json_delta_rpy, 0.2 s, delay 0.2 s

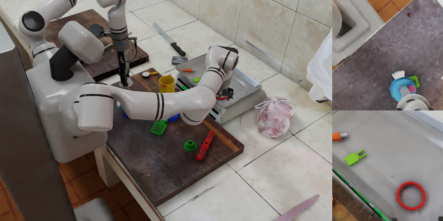R 532 -126 144, 36 34 -87, 67 -74 -1, 59. L 244 87 216, 3 -3 -100, 64 77 0, 40. Camera -221 -833 1010, 42 60 -68, 82 -58 0

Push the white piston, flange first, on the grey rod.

{"right": {"grip": 0.97}, "left": {"position": {"x": -0.8, "y": -0.1, "z": -4.7}, "grip": 0.40}}
